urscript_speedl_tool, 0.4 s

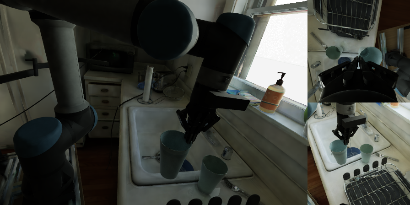R 139 251 342, -10 100 -3, -96 -10 -26, 4. Camera 525, 6 42 90, 99 -14 0

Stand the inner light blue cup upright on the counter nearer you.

speedl(in_tool([0.003, 0.036, 0.219, 0.00, 0.00, 0.00]), a=5)
rq_move(255)
